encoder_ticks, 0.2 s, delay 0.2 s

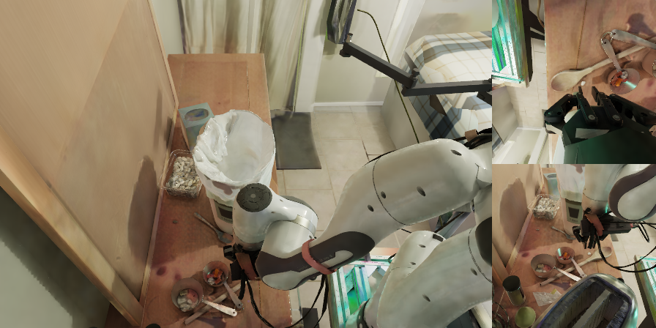R joints -31 -18 10 -163 -5 149 63, 345 -149 50, 3 -11 -99, 98 19 0, 28. Camera 337 303 941, 2 -67 -74, -100 -3 0
1696,1844,2166,194,1986,3738,2770,28

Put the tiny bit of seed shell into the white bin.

1725,1825,2131,145,1952,3815,2565,28
